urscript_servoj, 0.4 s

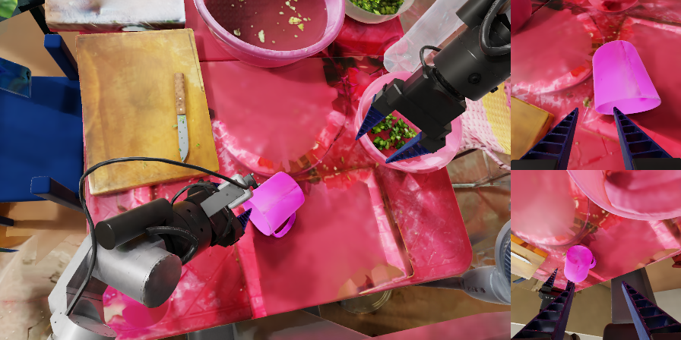R joints -61 -61 45 -95 -104 90 -5, 318 -151 195, -23 34 -91, -66 -74 -11, 69. L joints 7 41 -21 -123 60 47 132, 275 79 60, 35 -70 -63, -89 -45 0, 52. Camera 166 188 705, 24 -22 -95, -15 -97 18
servoj([-1.0714, -1.0720, 0.7844, -1.6620, -1.8217, 1.5743, -0.0920]) # right
rq_move(85) # right
servoj([0.1235, 0.7161, -0.3622, -2.1421, 1.0406, 0.8238, 2.3019]) # left
rq_move(127) # left

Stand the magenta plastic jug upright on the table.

servoj([-1.0456, -1.1182, 0.7726, -1.6740, -1.8132, 1.5666, -0.1600]) # right
rq_move(131) # right
servoj([0.1006, 0.6651, -0.3918, -2.1091, 0.9851, 0.8245, 2.2862]) # left
rq_move(130) # left
